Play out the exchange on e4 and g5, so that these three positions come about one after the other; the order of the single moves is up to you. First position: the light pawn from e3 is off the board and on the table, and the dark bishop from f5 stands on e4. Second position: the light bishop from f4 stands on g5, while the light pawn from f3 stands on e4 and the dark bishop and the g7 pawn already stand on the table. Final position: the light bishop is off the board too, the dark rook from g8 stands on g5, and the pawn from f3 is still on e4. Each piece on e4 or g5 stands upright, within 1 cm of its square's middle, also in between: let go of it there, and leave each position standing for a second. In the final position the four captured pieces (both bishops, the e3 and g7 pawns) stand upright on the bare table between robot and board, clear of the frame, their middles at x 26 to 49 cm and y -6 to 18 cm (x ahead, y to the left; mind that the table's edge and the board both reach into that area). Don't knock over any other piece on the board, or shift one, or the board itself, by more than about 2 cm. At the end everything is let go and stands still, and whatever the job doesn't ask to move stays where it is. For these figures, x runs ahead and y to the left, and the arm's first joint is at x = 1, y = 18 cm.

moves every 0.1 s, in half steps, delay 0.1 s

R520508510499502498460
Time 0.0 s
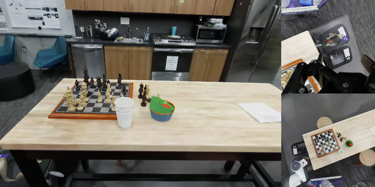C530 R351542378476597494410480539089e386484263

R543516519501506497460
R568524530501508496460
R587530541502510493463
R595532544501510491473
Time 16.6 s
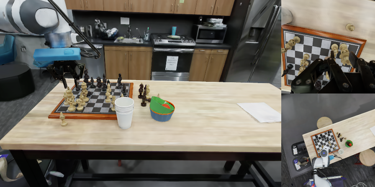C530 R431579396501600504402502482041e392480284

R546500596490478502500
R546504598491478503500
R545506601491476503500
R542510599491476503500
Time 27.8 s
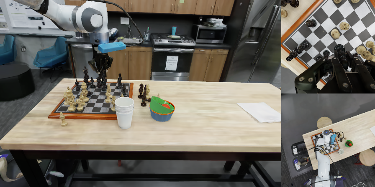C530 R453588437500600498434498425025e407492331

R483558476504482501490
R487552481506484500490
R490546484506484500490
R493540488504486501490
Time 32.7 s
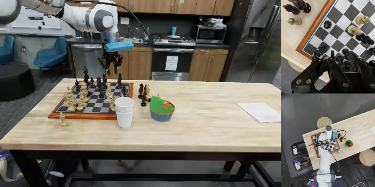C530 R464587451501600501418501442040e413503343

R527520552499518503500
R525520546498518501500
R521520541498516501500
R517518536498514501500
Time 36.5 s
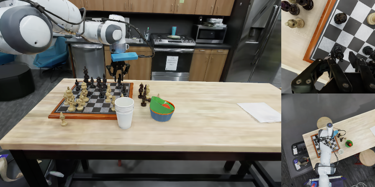C530 R471603461500600498410499457040e419520355

R501524508
R499518509
R499514509
R500510511
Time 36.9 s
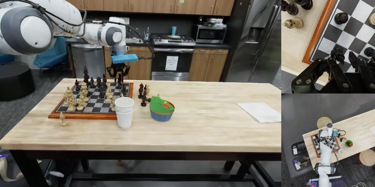C530 R471605461500600498409499458040e419520355

R500508511
R502508510
R501508508
R499506504
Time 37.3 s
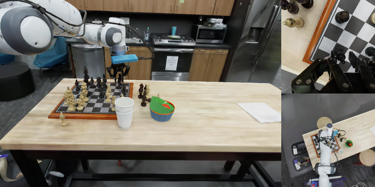C530 R471605462500600499410500457040e419520355

R499504503
hold
hold
hold
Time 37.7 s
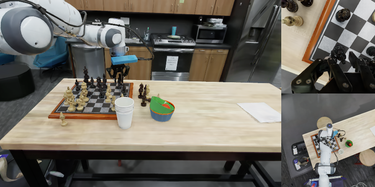C530 R471606462500600500410500457040e419520355

hold
R502498499501500502461
R502498499501500502460
R502498499501500502463
R502498499500500500472
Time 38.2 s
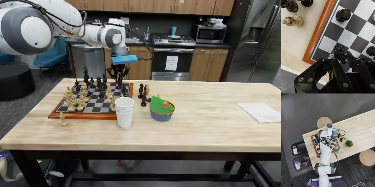C530 R471606462500600500410500457028e419520355

R500498500500500500479
R500496500500500500479
R500460500500500500479
R500424500
R499428498
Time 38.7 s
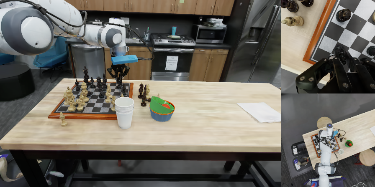C530 R471606463500600500409500458021e419520355

R497444492
R497470491
R497490491
R497498491
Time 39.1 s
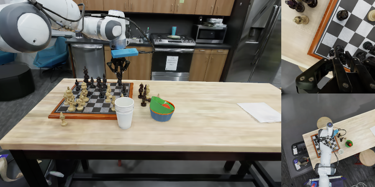C530 R471597463500600502410501457021e419518354

R497498491
R498498494
R499496498
hold
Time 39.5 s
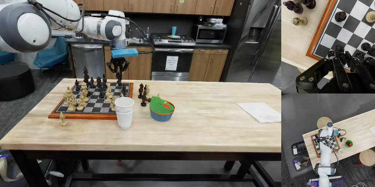C530 R471597462500600500410500457021e419518354

hold
hold
hold
hold
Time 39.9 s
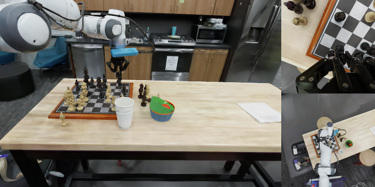C530 R471597462499600500410500457021e419518354

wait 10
R498468488500498500490
R496436478500496500490
R490414442498494501490
R484402410499492503490
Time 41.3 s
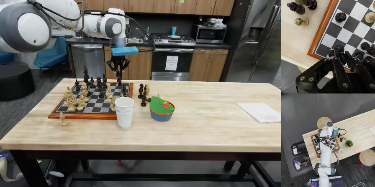C530 R471594462501600500410501457021e419517353

R478418387499490503490
R471442372499488503490
R468462369499488503490
R466480370501488502490
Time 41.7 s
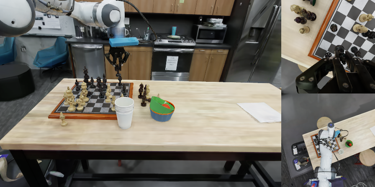C530 R471581452501600499410500456021e416506345

R468490369501488502490
R470494370503488501490
R472496370503490501490
R471498368504490501490
